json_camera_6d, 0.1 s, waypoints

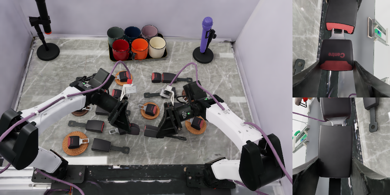R 47 123 832, -94 34 7, 1 -19 98, 49. L -64 105 825, 82 53 21, 13 19 -97, 51. Camera 963, 6 -49 -87
{"right": {"position": [0.047, 0.123, 0.832], "rotation": [-0.346, -0.922, -0.175, 0.009, -0.190, 0.982], "gripper": 0.049}, "left": {"position": [-0.064, 0.105, 0.825], "rotation": [0.558, -0.825, -0.093, 0.126, 0.194, -0.973], "gripper": 0.051}}

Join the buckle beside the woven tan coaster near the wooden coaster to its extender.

{"right": {"position": [0.041, 0.116, 0.818], "rotation": [-0.325, -0.933, -0.155, -0.045, -0.149, 0.988], "gripper": 0.005}, "left": {"position": [-0.068, 0.101, 0.808], "rotation": [0.553, -0.829, -0.087, 0.061, 0.145, -0.988], "gripper": 0.008}}
